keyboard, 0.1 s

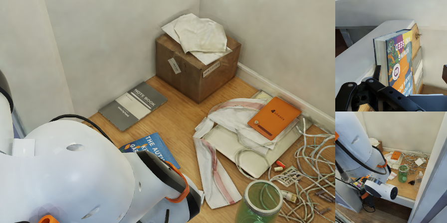R -121 818 459, -41 50 76, -18 -86 47, 87. Camera 915, 0 74 68, 100 0 0

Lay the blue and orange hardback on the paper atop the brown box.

> a2 f10 s3 i3 e2 j1 x1
